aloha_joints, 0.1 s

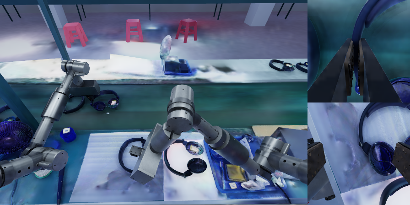R joints 145 -107 -118 -103 39 110 8, 310 51 119, 13 35 -93, 94 -33 1, 77. L joints 33 110 -115 -65 13 91 -11, 753 378 39, 36 2 -93, 5 -100 0, 4. Torso joints 142. Base. Camera 81 0 623, 74 0 -68, 0 -100 0
[0.578, 1.912, -2.005, -1.127, 0.219, 1.587, -0.191, 0.05, 2.539, -1.875, -2.060, -1.799, 0.675, 1.920, 0.143, 0.99, 0.142, 0.000, 0.000, 0.000]

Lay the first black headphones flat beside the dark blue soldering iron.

[0.562, 1.905, -2.004, -1.147, 0.217, 1.618, -0.190, 0.00, 2.539, -1.875, -2.060, -1.799, 0.675, 1.920, 0.143, 1.00, 0.142, 0.000, 0.000, 0.000]
